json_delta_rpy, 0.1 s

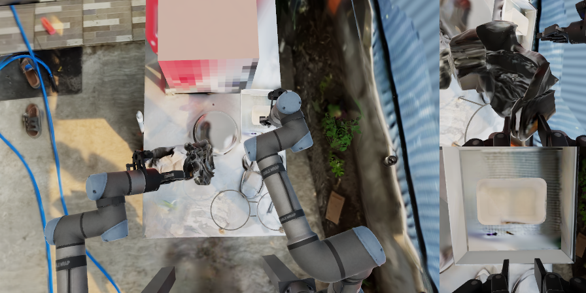R 746 -315 182, 0 0 -100, -14 -99 0, 32. L 559 59 371, 6 -75 -65, 7 -65 76, 34. Camera 465 -54 1468, 16 -2 -99, -11 -99 0

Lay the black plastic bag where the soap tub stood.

{"left": {"position": {"x": -18.8, "y": 15.6, "z": -3.1}, "rotation": {"roll": -0.1, "pitch": -0.2, "yaw": -5.5}, "grip": 0.00}}
